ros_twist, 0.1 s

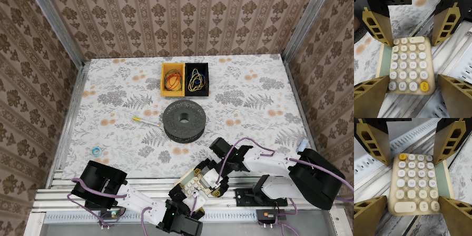R 53 -85 22, -33 59 -73, 75 64 18, 92. L -3 -24 21, 55 -40 -73, -73 -65 -19, 93. Camera -160 3 952, 49 3 -87, 0 -100 -3

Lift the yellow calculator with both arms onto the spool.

right_twist: {linear: {x: -0.003, y: -0.001, z: -0.003}, angular: {x: 0.00, y: 0.00, z: 0.00}}
right_gripper: {position: 0.093}
left_twist: {linear: {x: 0.001, y: 0.000, z: -0.006}, angular: {x: 0.00, y: 0.00, z: 0.00}}
left_gripper: {position: 0.093}
